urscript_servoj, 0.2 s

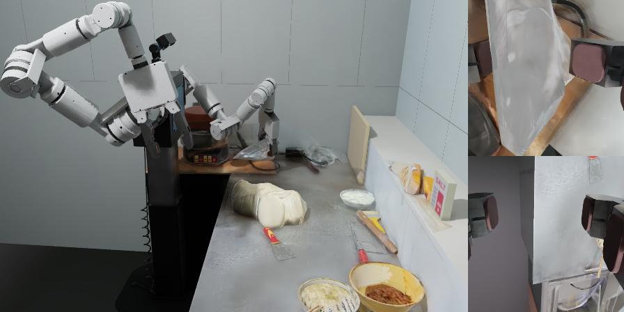R joints 127 59 80 100 -32 96 -95, 185 -506 420, 31 1 -95, 95 0 31, 101. L joints -132 -112 128 -86 16 148 -56, 481 371 119, -2 45 -89, 46 -79 -40, 60. Camera 520 -1774 871, -10 93 -34, 99 10 0
servoj([2.2087, 1.0318, 1.4021, 1.7434, -0.5621, 1.6680, -1.6574]) # right
rq_move(0) # right
servoj([-2.2972, -1.9530, 2.2280, -1.5064, 0.2866, 2.5887, -0.9834]) # left
rq_move(104) # left

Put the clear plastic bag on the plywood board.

servoj([-2.2972, -1.9530, 2.2285, -1.5075, 0.2866, 2.5887, -0.9837]) # left
rq_move(177) # left
